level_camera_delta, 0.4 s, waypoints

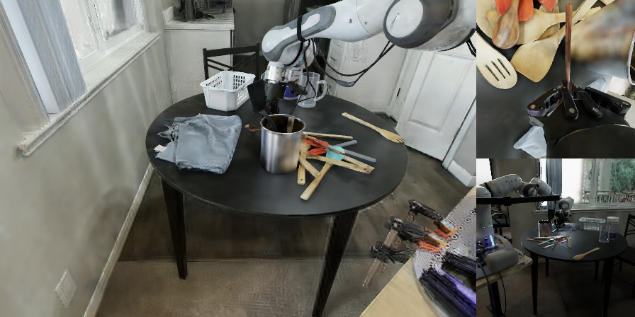R 113 478 912, -17 91 -37, -45 -41 -79, 11. Camera 551, 1 56 83, 100 -1 0

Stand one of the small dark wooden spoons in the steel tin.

R513465498498502498489
